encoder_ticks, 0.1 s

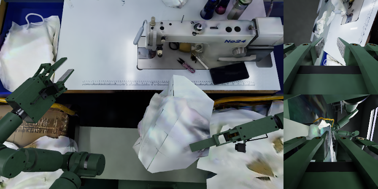R joints 151 -75 54 99 108 -77 60, 300 -35 561, -28 91 -31, -2 31 95, 9. L joints -130 -103 83 -136 -9 118 80, 564 388 553, 83 -30 -47, -55 -28 -79, 38. Camera 289 130 1182, 27 0 -96, 0 -100 0
3767,1191,2666,3170,3273,1169,2734,9,566,876,2997,496,1951,3387,2954,38

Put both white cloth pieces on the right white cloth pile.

3724,1328,2758,3137,3399,1024,2639,0,566,876,2997,496,1951,3387,2954,38
